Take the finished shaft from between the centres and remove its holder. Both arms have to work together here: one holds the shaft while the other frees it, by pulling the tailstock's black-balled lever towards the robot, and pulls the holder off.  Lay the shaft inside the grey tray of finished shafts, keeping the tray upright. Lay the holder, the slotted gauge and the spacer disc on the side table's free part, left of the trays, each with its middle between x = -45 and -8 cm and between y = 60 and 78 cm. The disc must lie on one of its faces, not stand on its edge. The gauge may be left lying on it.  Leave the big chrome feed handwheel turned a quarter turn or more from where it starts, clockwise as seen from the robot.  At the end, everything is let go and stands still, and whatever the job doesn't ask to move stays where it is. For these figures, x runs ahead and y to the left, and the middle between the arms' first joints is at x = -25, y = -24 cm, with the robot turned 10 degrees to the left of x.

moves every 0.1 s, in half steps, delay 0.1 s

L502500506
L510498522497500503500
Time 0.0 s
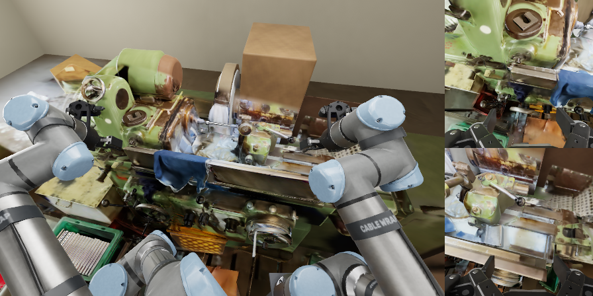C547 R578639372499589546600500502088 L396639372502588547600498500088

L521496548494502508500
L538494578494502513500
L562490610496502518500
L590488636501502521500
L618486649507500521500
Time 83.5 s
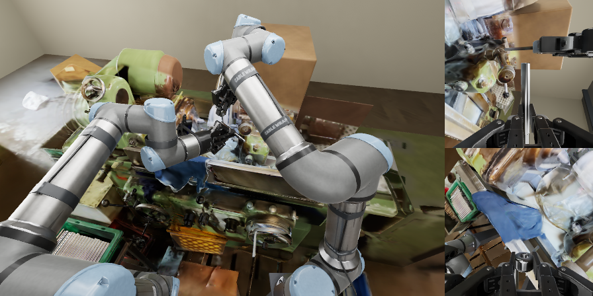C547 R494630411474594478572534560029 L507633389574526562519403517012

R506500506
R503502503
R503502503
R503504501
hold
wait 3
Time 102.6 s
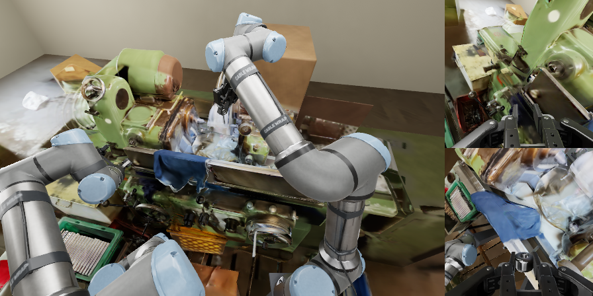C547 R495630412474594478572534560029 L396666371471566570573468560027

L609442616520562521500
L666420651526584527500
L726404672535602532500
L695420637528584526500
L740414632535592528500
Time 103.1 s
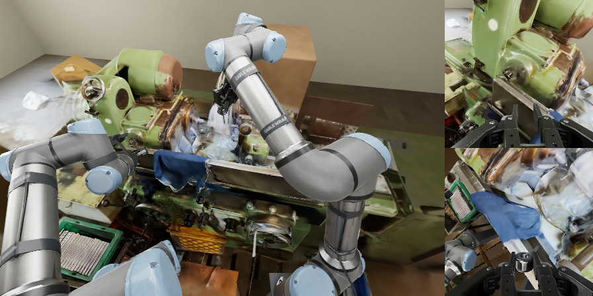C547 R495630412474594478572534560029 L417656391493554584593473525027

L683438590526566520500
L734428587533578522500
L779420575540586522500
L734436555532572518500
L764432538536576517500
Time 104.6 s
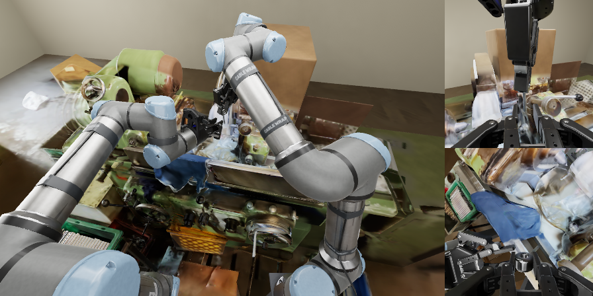C547 R495630412474594478572534560029 L493635406555526579582500443027

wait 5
L505502507
L510506516
L514508523
L518508528
L521510531
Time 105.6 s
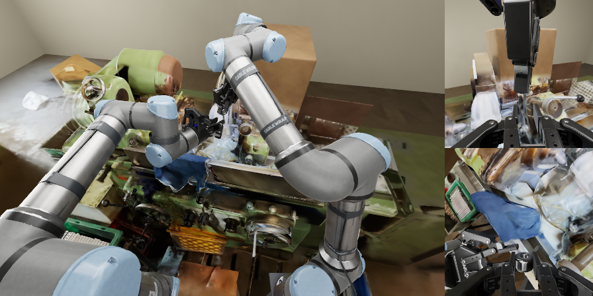C547 R495630412474594478572534560029 L494636409555526579582500443027

L522510532
L522510532
L522510532
L518508526
L512506517
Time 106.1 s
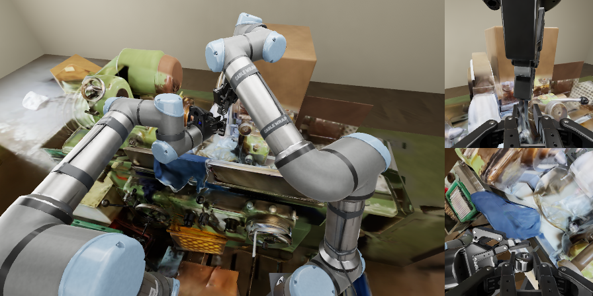C547 R495630412474594478572534560029 L498637414555526579582500443027

L508502510500502500474
L506502504500502500474
L503500501500500500474
hold
L502500499500500500484
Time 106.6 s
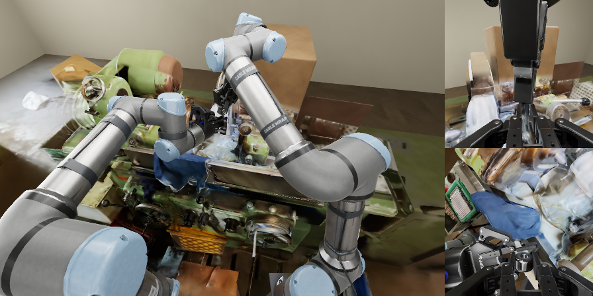C547 R495630412474594478572534560029 L499638415555526579582499443006

L500500500500500500495
L500500500500500500495
L500500500500500500495
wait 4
R500500500500500500521
R500500500500500500521
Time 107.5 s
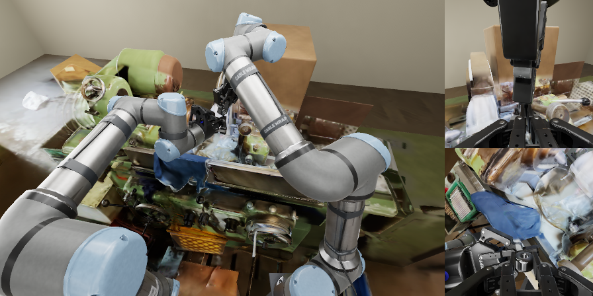C547 R495630412474594478572534560029 L499638415555526579582500443006

R500500500500500500521
R500500500500500500521
R500500500500500500520
R500500500500500500505
hold
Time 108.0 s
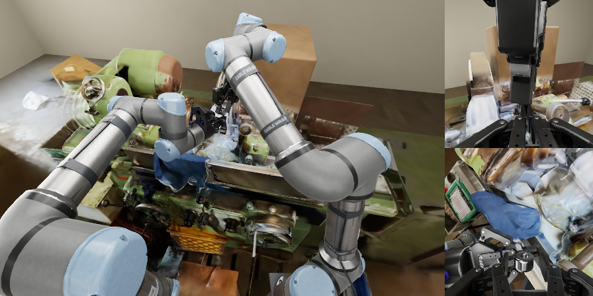C547 R495630412474594478572534560050 L499638415555526579582500443006

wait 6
R503490503
R506480504
R506480504
R506478506
R507476508
R507476508
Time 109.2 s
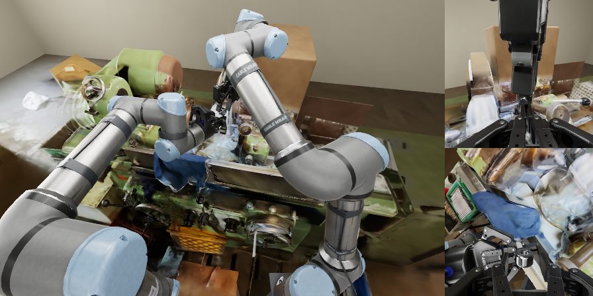C547 R496627412474594478572534560050 L499638415555526579582500443006

R507476508
R507476508
R506478506
R505480507
R507476508 L495494493
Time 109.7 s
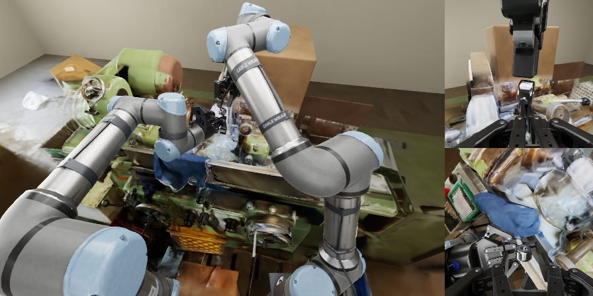C547 R497623413474594478572534560050 L499638415555526579582500443006

R508470510 L491488486
R510466511 L487482481
R510462511 L483478476
R509470507 L487482481
R506480506 L491488486
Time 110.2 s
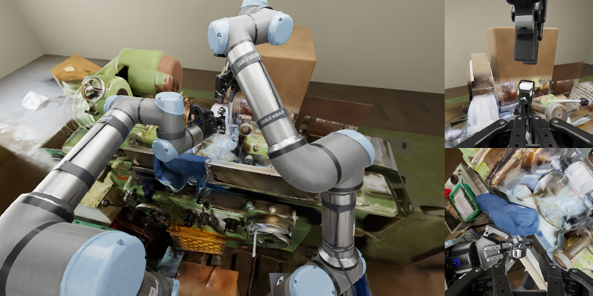C547 R498618414474594478572534560050 L497636413555526579582499443006

R503490503 L495492491
R501496504 L496496495
hold
hold
hold
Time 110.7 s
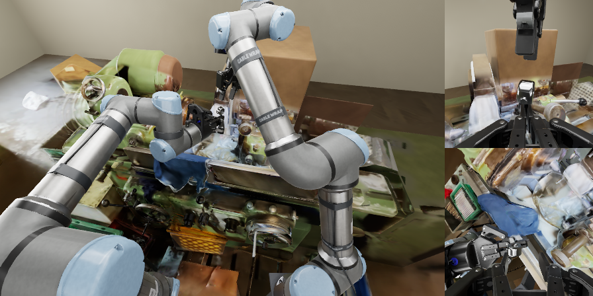C547 R499616415474594478572534560050 L496635412555526579582499443006

hold
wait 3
L483504506498496501495
L435510521492486503495
L361520539484470503495
L273530548473450503495
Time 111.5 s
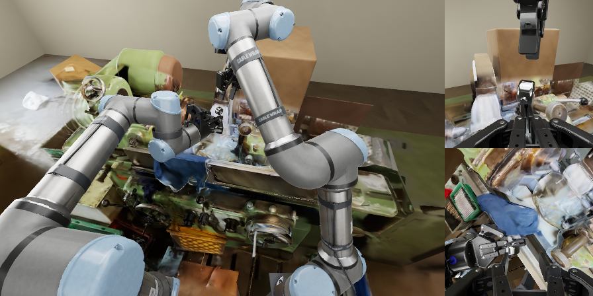C547 R499616415474594478572534560050 L492635413553528580584499446006

L298524542475456502495
L236530534469442502495
L186534511461428499495
L238528503468440499495
L196532474463428496495
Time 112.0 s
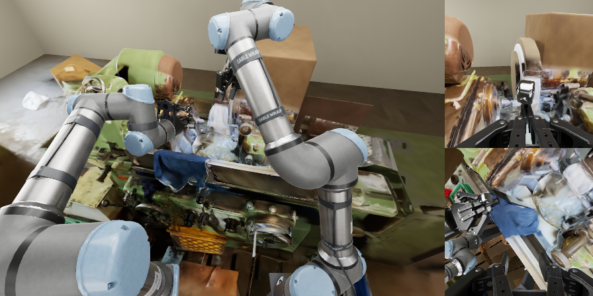C547 R499617415474594478572534560050 L453640419527542587596493473006

L276522471471446497495
L240524441466436493495
L220526410461428491495
L273520421469440492495
L269520397466436489495
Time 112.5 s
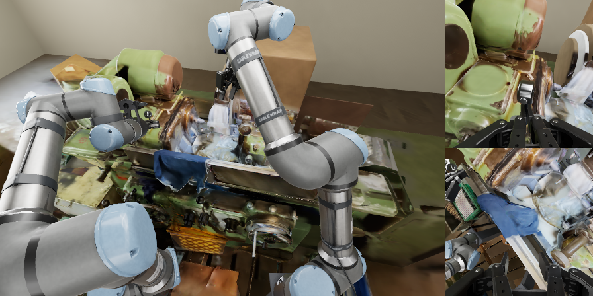C547 R499616415474594478572534560050 L414645411500557582599489508006

L287516384468438488495
L309514381470440487495
L349510396476452487495
L400506427484466491495
L442502455492480494495
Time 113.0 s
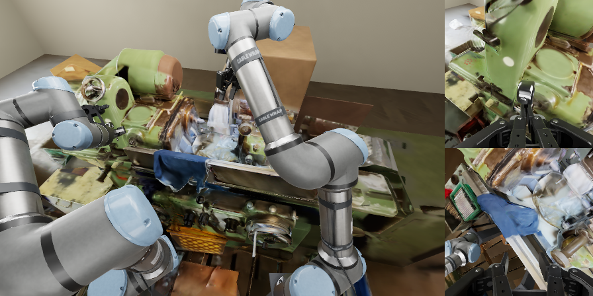C547 R499616415474594478572534560050 L386647395482569570592486538006

L470500476495490498495
L485498488
L494498496
L497498499
hold
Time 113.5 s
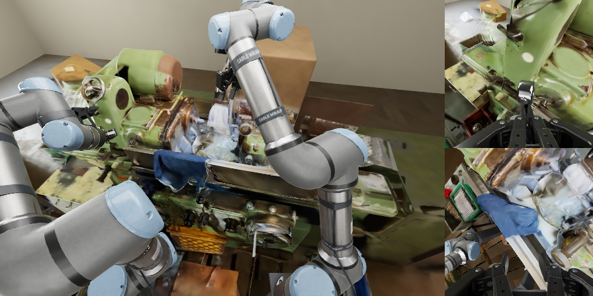C547 R499616415474594478572534560050 L382647392479571567590486542006

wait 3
L492504503499498498495
L471514508495496498495
L438532516490490495495
L394554523482484491495
L351582527474478488495
L308612527466474482495
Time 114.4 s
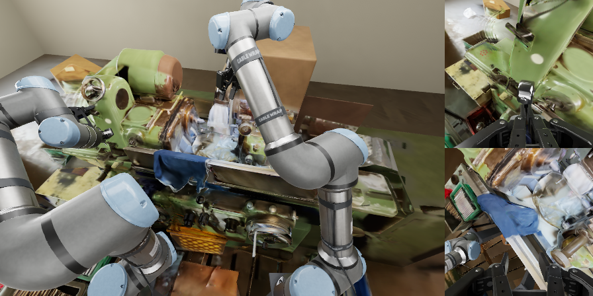C547 R499616415474594478572534560050 L374651395478575563587486547006

L273644519458470479495
L315620510466476482495
L296644498463472479495
L279672481460470476495
L322644478468476482495
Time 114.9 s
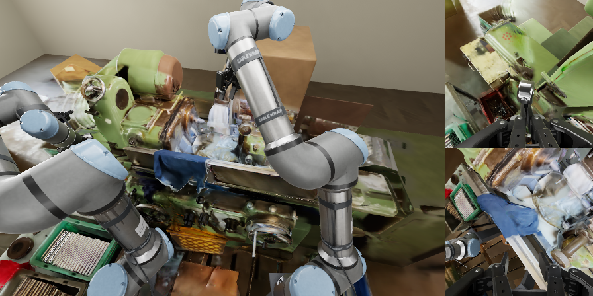C547 R499616415474594478572534560050 L343671397479587544578488561006

L301678460464474477495
L354636465472480482495
L331674443468476475495
L314712419462474471495
L349678428468478475495
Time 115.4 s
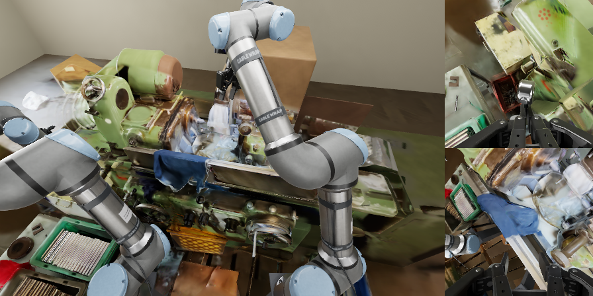C547 R499616415474594478572534560050 L317695391484595526569492572006

L341712404464476470495
L388658423475482477495
L382690400472480474495
L383718378470478470495
L408680397476484474495
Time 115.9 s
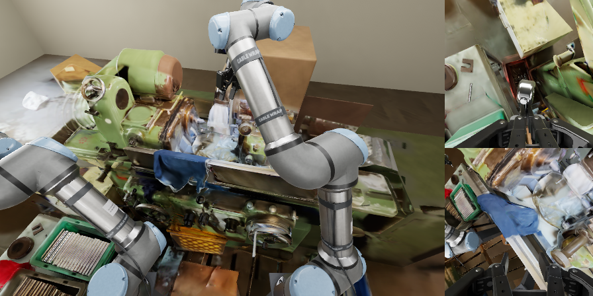C547 R499616415474594478572534560050 L295723378496600509559495581006

L413700380473482471495
L425704372474482469495
L437708363474482469495
L456664393481486475495
L468648399481488477495
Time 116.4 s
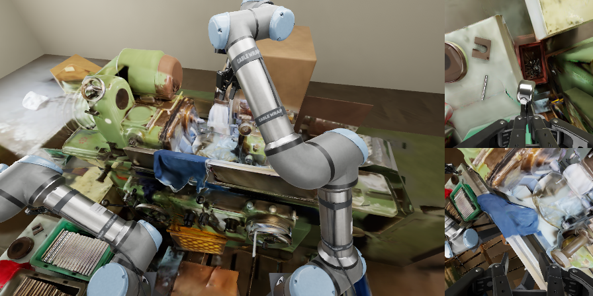C547 R499616415474594478572534560050 L283754360511599495551498586006

L480624414485490482495
L487598433488492485495
L492568452492494490495
L496542470495496493495
L498522484
